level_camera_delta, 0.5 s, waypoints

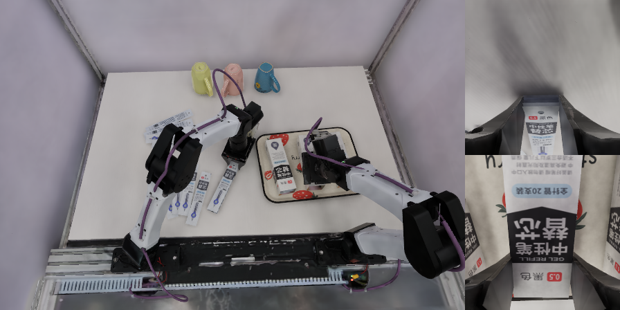R 262 871 365, -3 88 48, 100 -1 8, 54. L -3 893 426, 3 100 4, 92 -1 -40, 34. Camera 907, -1 89 46, 100 1 0

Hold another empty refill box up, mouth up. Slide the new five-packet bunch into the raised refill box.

R500460498498501501492 L499470496515500494490
